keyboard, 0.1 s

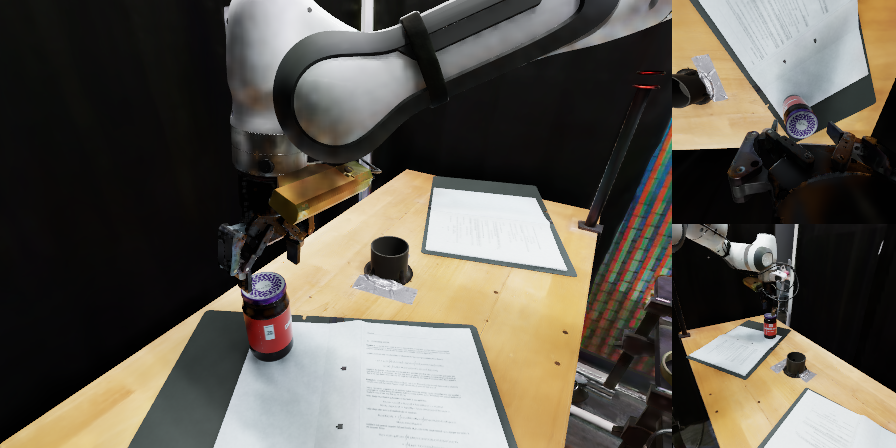R -97 317 409, -10 100 1, -62 -5 -78, 88. Camera 474, 0 50 87, 100 1 0

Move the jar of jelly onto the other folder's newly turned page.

> a2 s2
